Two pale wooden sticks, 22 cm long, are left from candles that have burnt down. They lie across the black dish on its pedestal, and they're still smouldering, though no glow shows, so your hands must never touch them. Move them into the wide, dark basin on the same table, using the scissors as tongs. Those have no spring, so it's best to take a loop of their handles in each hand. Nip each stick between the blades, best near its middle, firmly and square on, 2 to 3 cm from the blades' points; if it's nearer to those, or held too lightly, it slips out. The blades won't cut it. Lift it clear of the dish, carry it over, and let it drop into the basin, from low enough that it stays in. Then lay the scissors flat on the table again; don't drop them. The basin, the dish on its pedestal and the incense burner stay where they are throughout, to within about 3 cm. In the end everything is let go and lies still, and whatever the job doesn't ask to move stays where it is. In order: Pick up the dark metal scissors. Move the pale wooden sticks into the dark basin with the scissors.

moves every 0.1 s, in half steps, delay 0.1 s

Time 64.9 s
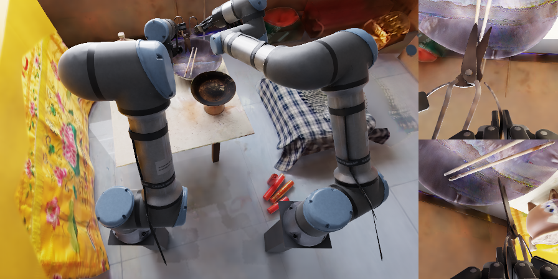C560 R487673491426559532453487413008 L464672489506556582402518495009

R500490500 L496492501
R498494500 L496496501
hold
hold
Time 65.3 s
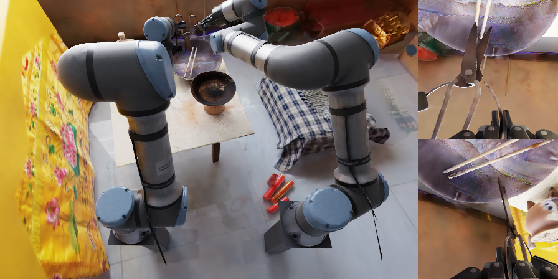C560 R487672491426559532453487413008 L463670489506556583402518495009

hold
L500504500
L500504500
L502504498
L502504498
L502504498
L502504498
L502504498
L502504498
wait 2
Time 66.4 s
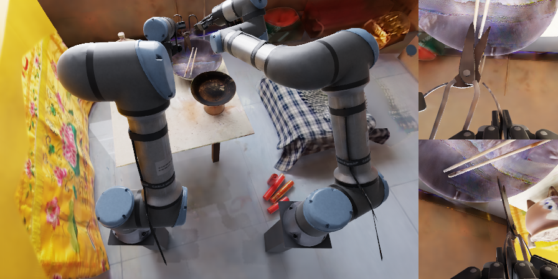C560 R487672491426559532453487413008 L463671489506556583402518495008

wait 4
R496498489496498497493 L496500489496498499493
R492498478492498497493 L492500478492498497493
R485498469489496494492 L485500469489496496493
R482494462487496494492 L480496462487496494493
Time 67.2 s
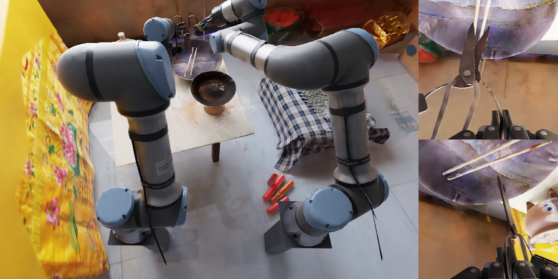C560 R486672490426560530453486413008 L463672488506558581402519494008

R479492458485494493492 L477496457487496494493
R479492458485494491492 L478498455487494492493
R482494464487496494492 L480496464489496494493
R482494464487496494492 L480496464489494492493
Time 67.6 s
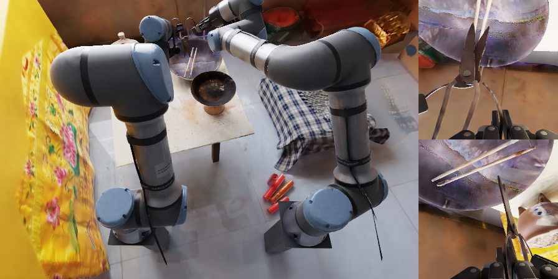C560 R484672486427564526454483413008 L461672483506562578403521491008

R482492464487496494492 L478496464489494492493
R480492462485496493492 L476496461487494492493
R479492460485496493492 L477496457487494492493
R477492457485496491492 L475496457485494491493
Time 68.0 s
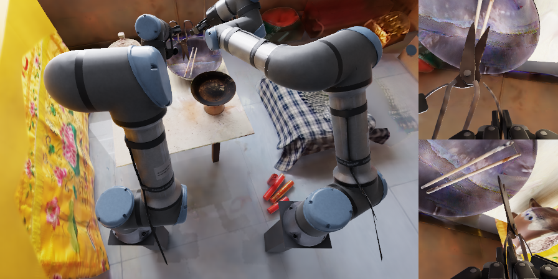C560 R482672481429568520455479413008 L459672478507566574404524488008

R477492457485496491492 L476498455485494491493
R482494464487496494492 L480496464489496494493
R482494464487496494492 L480498464489496494493
R482494464487496494492 L480498464489496494493
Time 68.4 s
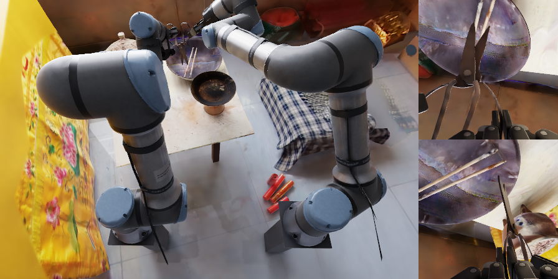C560 R479672476431571515456475414008 L456673473508571570405526485008

R480494462487496494492 L479498460487496492493
R479494460485494493492 L477498457487494492493
R479494458485494493492 L476498455485494491493
R477494457485494493492 L476498455485494491493
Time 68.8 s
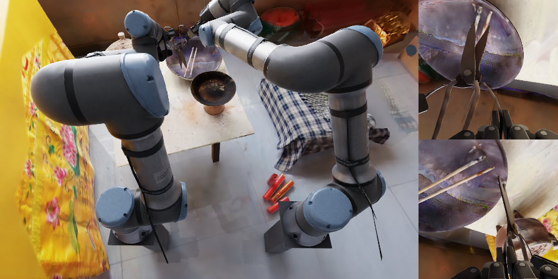C560 R477672472433574509456471415008 L454673468509574566406528481008

R482494464487496494492 L480498464489496492493
R482494464487496494492 L480498464489496494493
R482496464487496494492 L480500464489496494493
R480496462485496493492 L479500460487494494493
